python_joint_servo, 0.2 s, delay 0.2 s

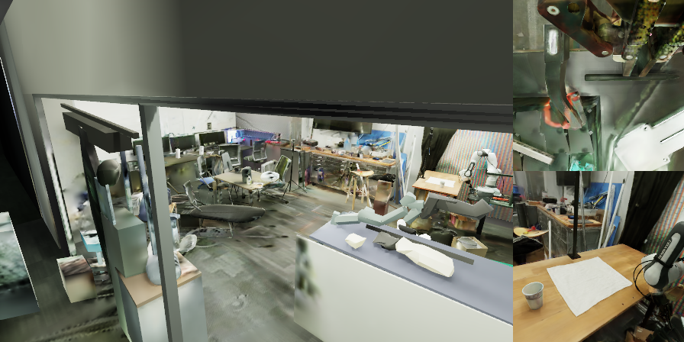R joints -24 20 -4 -151 -22 137 -7, 201 -164 -68, -58 0 -81, 0 -100 0, 8. Camera 66 5241 1471, 65 -70 -29, -73 -68 0
arm.servo_j([-0.417, 0.341, -0.072, -2.641, -0.385, 2.387, -0.128])
arm.gripper.move(0.008)

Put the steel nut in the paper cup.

arm.servo_j([-0.411, 0.175, -0.054, -2.653, -0.334, 2.235, -0.177])
arm.gripper.move(0.000)
